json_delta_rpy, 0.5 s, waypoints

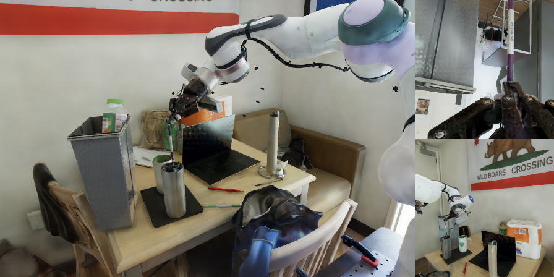R 643 224 368, -23 81 -55, -95 -31 -6, 7. Camera -58 507 586, 80 -48 -36, -52 -85 -3

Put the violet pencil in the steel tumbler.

{"arm": {"position": {"x": -1.0, "y": 4.3, "z": -81.1}, "rotation": {"roll": 1.4, "pitch": -0.7, "yaw": 1.0}, "grip": 0.00}}
